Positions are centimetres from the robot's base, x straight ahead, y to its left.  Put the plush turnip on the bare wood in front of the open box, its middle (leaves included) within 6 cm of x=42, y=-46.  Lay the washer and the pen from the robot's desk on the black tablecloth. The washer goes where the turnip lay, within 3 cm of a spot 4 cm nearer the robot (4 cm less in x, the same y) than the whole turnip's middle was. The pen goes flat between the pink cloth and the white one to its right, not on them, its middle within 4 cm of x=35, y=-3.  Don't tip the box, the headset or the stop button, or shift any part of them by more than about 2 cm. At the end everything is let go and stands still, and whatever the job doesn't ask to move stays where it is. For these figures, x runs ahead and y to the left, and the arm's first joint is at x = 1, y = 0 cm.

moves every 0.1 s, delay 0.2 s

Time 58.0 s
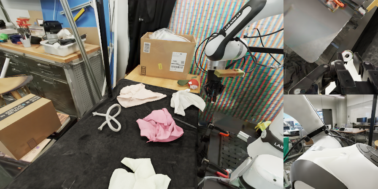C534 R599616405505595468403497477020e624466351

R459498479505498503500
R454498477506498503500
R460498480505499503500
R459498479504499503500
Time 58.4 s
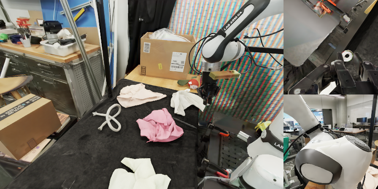C534 R590615398506596471404498473020e625465347

R457498478504499504500
R453498476505498504500
R460499479504499504500
R459499477504499504500
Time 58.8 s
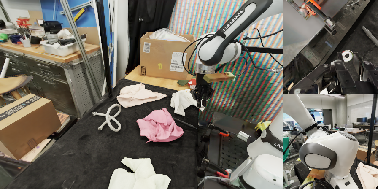C534 R579614392506596474405498469020e624465345

R458499477504499504500
R454499474504498504500
R461499478503499503500
R460499478503499503500
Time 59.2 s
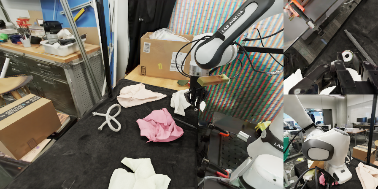C534 R569614386506597478406498466020e622465343

R458499478503499503500
R452499476504498503500
R458499480503499503500
R456501479503499503500
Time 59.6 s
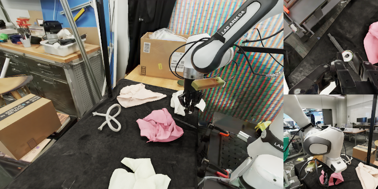C534 R560613379506598481407498462020e621465341

R455502479502499503500
R451503477502498503500
R457504480502499502500
R456505479502499502500
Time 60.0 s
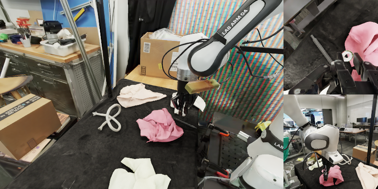C534 R550612373505599484409498459020e618465340

R454505478502498502500
R450505475502498502500
R457506479502498502500
R456506478502498502500
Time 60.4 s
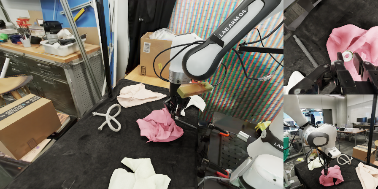C534 R539612367504599487410498456020e614466340

R455506478503498501500
R451505476503497501500
R458506479503498501500
R457506478503497501500
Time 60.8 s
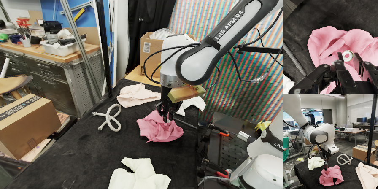C534 R529611361503599489411498454020e609467340

R455506477503497501500
R450506474503497502500
R458506477502498502500
R457507475502497501500
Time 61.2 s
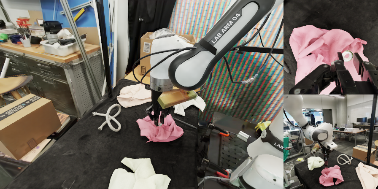C534 R519611355503600493413499451020e604469339

R456506475502497501500
R451506472502497501500
R459506475
R459508473502497500500
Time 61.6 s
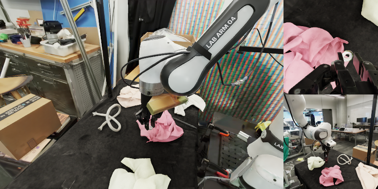C534 R508611349501600496415499448020e598471339

R458509473502496499500
R454510469503496499500
R461509473502497499500
R464520474
